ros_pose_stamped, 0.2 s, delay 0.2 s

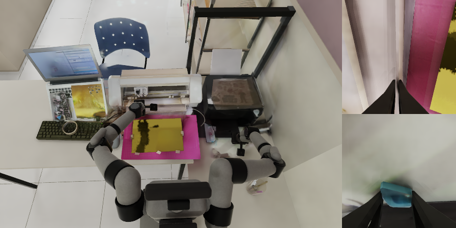R 394 -430 14, 21 -2 -98, 11 99 0, 35. L 573 181 115, 27 0 -96, -96 -1 -27, 4. Camera -89 31 1206, 51 -3 -86, -4 -100 2
right_pose: {position: {x: 0.3943, y: -0.4305, z: 0.0144}, orientation: {x: 0.056, y: 0.993, z: -0.004, w: 0.107}}
right_gripper: {position: 0.0346}
left_pose: {position: {x: 0.5728, y: 0.1812, z: 0.1152}, orientation: {x: -0.706, y: 0.695, z: -0.097, w: 0.098}}
left_gripper: {position: 0.0038}

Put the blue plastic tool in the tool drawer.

right_pose: {position: {x: 0.3958, y: -0.4288, z: 0.0546}, orientation: {x: 0.056, y: 0.993, z: -0.003, w: 0.106}}
right_gripper: {position: 0.0301}
left_gripper: {position: 0.0000}
